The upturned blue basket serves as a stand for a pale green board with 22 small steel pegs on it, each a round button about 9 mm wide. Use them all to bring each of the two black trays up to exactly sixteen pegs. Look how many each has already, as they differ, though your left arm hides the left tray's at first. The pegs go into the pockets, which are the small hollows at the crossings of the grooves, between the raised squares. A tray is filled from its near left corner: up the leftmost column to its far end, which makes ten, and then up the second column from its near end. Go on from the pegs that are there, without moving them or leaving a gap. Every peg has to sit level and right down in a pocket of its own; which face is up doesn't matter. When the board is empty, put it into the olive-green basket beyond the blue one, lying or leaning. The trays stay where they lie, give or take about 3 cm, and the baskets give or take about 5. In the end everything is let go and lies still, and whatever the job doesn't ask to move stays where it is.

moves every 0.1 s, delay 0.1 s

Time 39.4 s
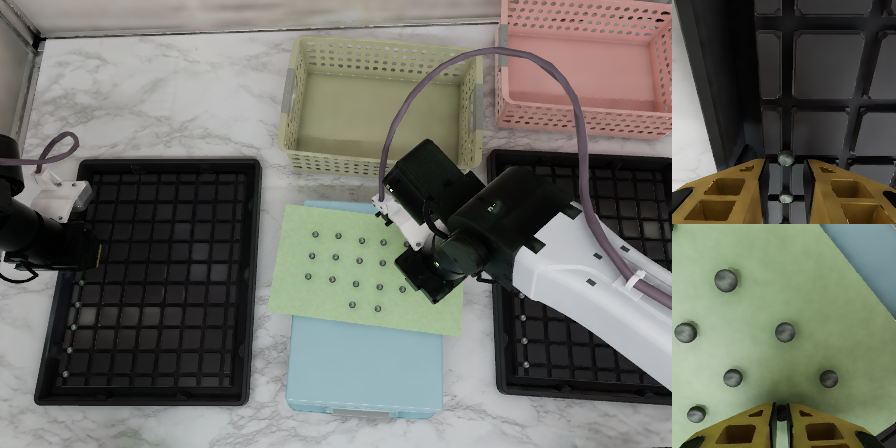C571 R528652286494600508577500563007 L406667293500600499600500498018

R517466512501509500500 L546441495502514501500
R525468515501511501500 L547446492502512501500
R533475515500513500500 L543457487500509500500
R526479509500509500500 L529469488499505500500
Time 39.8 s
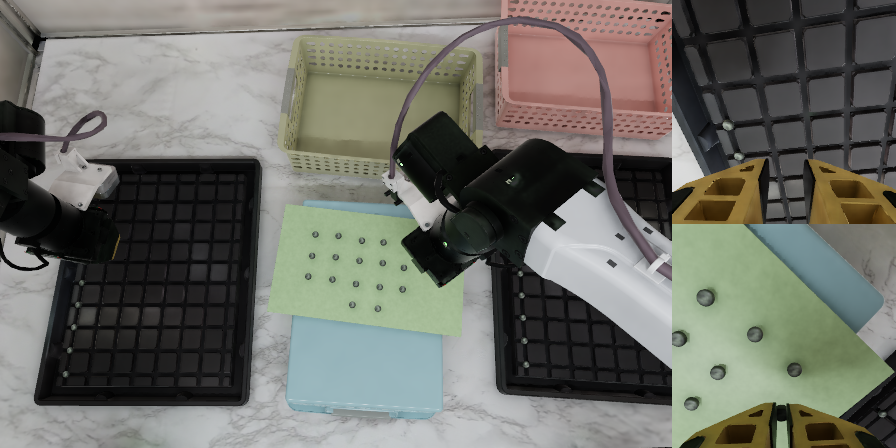C571 R533646291495600508583500556007 L420654293500600501598500481018

R523480510501509501500 L530472489499504500500
R525482512502509501500 L534470490501504500500
R529482516502511501500 L542467491502505500500
R524483513502509501500 L533469493503503500500
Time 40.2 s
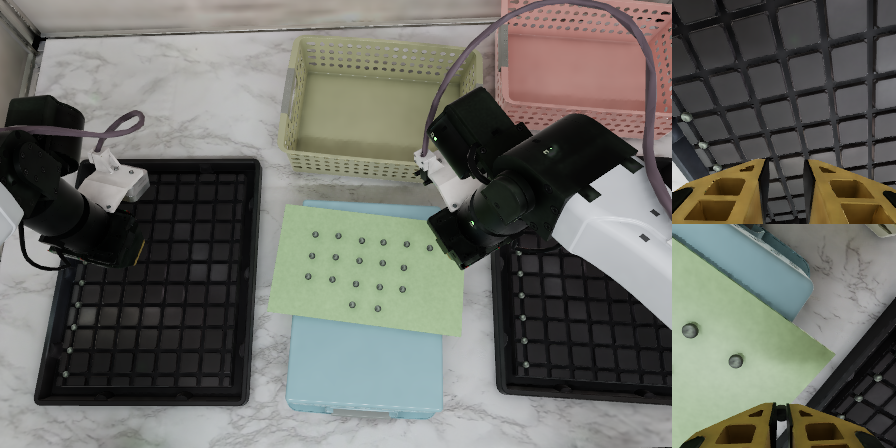C571 R540645295496600507588500548007 L431651291500600498596500473018

R523484514502508501500 L532470492503502500500
R524488514502508501500 L534472491502502500500
R528490516502510501500 L542472490502504500500
R524489513502508501500 L534474491503503500500
